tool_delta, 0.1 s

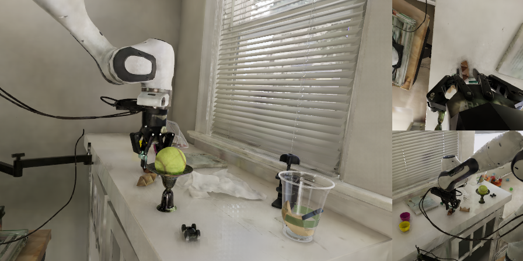R -114 211 759, -1 100 0, 74 1 67, 46. Camera 241, 1 13 99, 100 -9 0

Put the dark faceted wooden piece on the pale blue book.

R498496508499499500501
